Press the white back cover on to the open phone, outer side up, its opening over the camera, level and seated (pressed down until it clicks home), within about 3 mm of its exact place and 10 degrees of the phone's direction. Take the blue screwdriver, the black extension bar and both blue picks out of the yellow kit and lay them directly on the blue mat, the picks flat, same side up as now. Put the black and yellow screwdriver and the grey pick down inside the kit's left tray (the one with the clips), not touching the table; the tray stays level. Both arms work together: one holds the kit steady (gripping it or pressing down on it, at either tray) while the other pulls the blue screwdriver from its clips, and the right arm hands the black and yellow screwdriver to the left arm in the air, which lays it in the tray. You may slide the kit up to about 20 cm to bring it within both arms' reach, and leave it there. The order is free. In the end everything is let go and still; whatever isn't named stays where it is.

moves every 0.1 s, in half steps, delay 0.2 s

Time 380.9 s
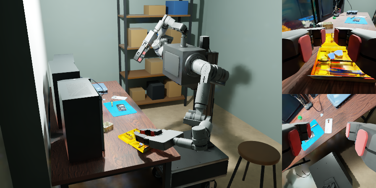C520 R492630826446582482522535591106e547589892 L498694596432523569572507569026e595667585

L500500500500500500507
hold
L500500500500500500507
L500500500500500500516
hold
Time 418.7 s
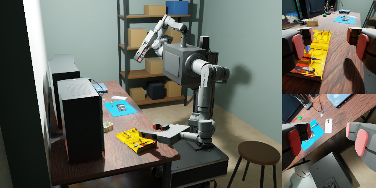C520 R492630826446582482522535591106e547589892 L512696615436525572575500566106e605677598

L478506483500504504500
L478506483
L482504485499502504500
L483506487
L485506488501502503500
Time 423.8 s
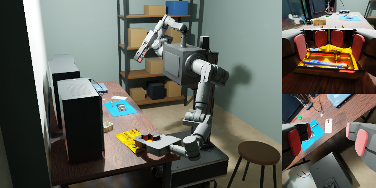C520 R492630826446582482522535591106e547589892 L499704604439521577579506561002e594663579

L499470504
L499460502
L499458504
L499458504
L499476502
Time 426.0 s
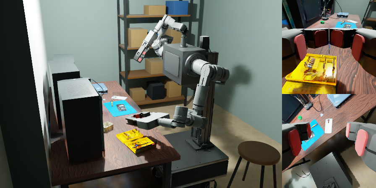C520 R492630826446582482522535591106e547589892 L486685636441526577580501560002e593676601

L496466535e502508522
L500488513e501502509
hold
hold
hold
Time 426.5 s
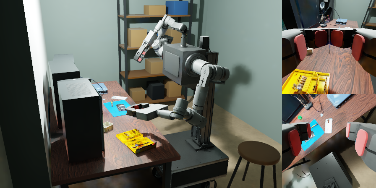C520 R492630826446582482522535591106e547589892 L484673649440522577579501561002e593679609

hold
L492502505503500499499e499500504
L473508522507498494499e494502511
L449518541512496490499e489502517
L428530563516496485499e483502523
L412544587518496479499e476502530
L406556610517496477499e472500536
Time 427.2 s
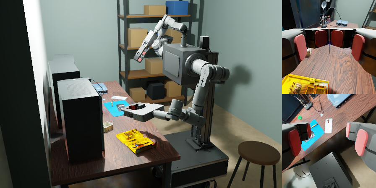C520 R492630826446582482522535591106e547589892 L476676655440520577578492562002e591679612

L409564630513496477499e469500542
L417564644507496481499e470498546
L427558656501498485499e469496548
L443552660500498489499e470492546
L455536654498500495499e473492545
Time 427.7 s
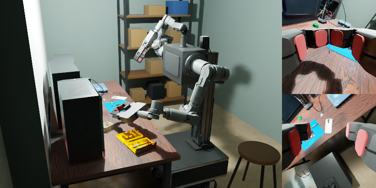C520 R492630826446582482522535591106e547589892 L455691684441522578572471563002e584679620

L467520635496500500499e474490542
L477510613e480492535
L488500585497502503499e486492527
L495498549e490494515
L497500518e498500506
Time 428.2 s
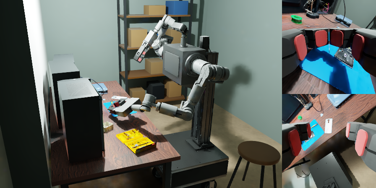C520 R492630826446582482522535591106e547589892 L445700725443526578571469563002e577677632

L497500503
L500500500
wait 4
L500510500
L500520500
L500522500
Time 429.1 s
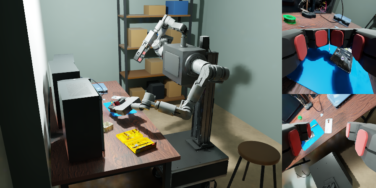C520 R492630826446582482522535591106e547589892 L444700729443526578572469563002e576676633

L500522500e497502456
L500516500e494500447
L499508497
L497504497499498502540
L498502499499500502540e493496472
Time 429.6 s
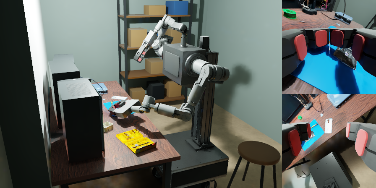C520 R492630826446582482522535591106e547589892 L444706729443527578571470563002e575676627

L498500499500500500540e489494462
L500498500502500501540
L499494497500500500540
L499492497500500500533
L498488499500500500527e491494478
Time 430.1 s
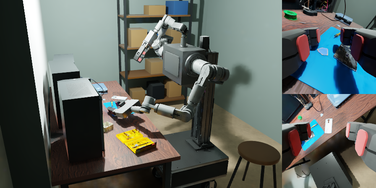C520 R492630826446582482522535591106e547589892 L443705729442525577571470563080e574675622

L500482500500500500511e489492472
L499476497
L500474500
L502470501
L503466503
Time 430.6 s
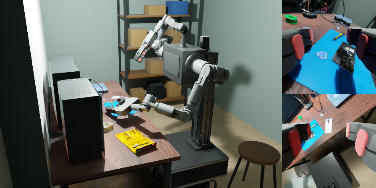C520 R492630826446582482522535591106e547589892 L443700729442525577571470563106e572674619

L505464504e493494485
L507464505e494494483
L503482503
hold
hold
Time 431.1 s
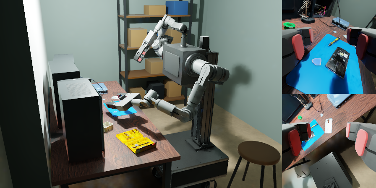C520 R492630826446582482522535591106e547589892 L444692730442526578572470563106e571673617

hold
hold
L503502499498502499500e495496496
L507506494493506497500e483488487
L512514485484512496500e469474476
L519520473476516495500e456460462
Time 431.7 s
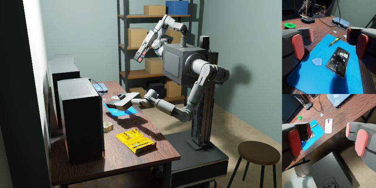C520 R492630826446582482522535591106e547589892 L445692730443527578572471563106e570672616

L525522456470518493500e447446453
L529522434465520491500e442430449
L535518411461520490500e441418446
L539508391459520489500e444406445
L541498372457518488500e449396447
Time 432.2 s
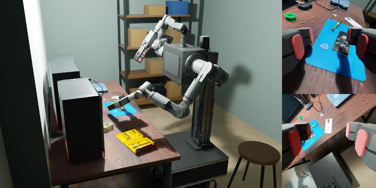C520 R492630826446582482522535591106e547589892 L450697720456547577579480557106e559661607

L543482360457514488500e458392452
L547472355459512489500e467394456
L547462357461510490500e475398463
L544456371466506489500e485406471
L540458391473504492500e492422476
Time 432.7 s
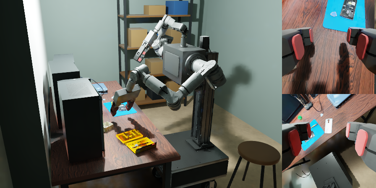C520 R492630826446582482522535591106e547589892 L463694683475579555586492550106e547633592

L533464418481504495500e499444480
L521478450489502496500e499468491
L509492482e500488496
hold
hold
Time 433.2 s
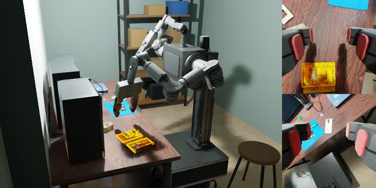C520 R492630826446582482522535591106e547589892 L471686661482590540588496548106e545617587

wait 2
L519528430484500496500e508492484
L576574272451500482500e527470450
L562554316461498483500e520474463
L589538283457496478500e529470457
L604526276458498476500e532468454
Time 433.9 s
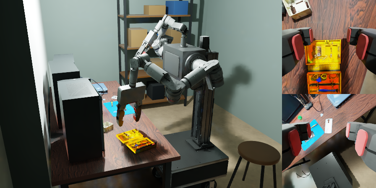C520 R492630826446582482522535591106e547589892 L480695636489597522587499548106e548613582

L558510372477498487500e520484475
L510500480
hold
hold
hold
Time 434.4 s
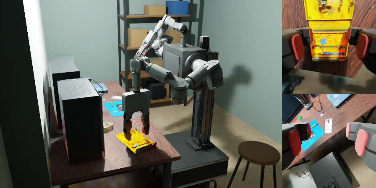C520 R492630826446582482522535591106e547589892 L495699603500600501587499550106e553609575

L499502502
L499504502
L499504502e491530514
L497504501e489538517
L500506500
L499504502
L499504502e491528518
L497504501e490534522
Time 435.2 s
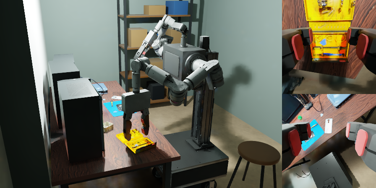C520 R492630826446582482522535591106e547589892 L494700604500600501587499550106e552614577

L497506501
L500504500
L500504500
L500506500e495518513
L500506500e494522517
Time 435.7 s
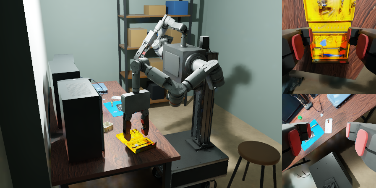C520 R492630826446582482522535591106e547589892 L494701604500600501587499550106e551619580

L500506500
L499504502
L499504502
L500506500
L500506500e496516511
